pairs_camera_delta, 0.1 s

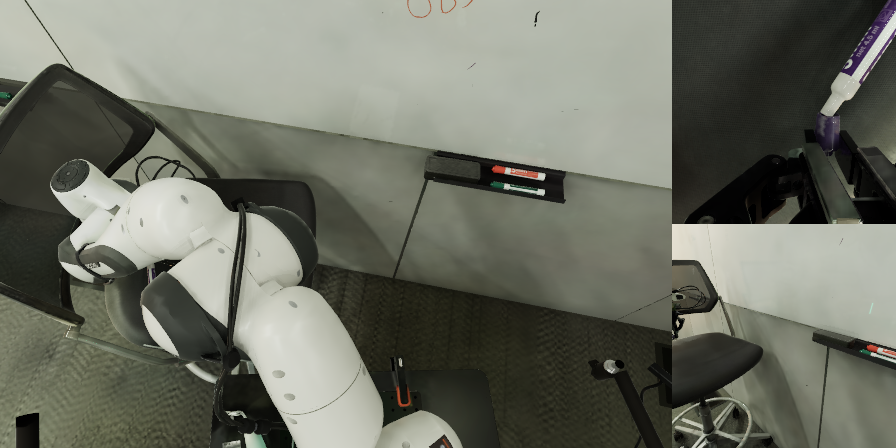R -468 62 1074, -3 43 90, -71 63 -32, 17. Camera 1009, 0 -45 -89

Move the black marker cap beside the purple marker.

position x=+5 y=+1 z=+4 rotation rx=-0.1 ry=-0.9 rz=-1.8 grip=-17
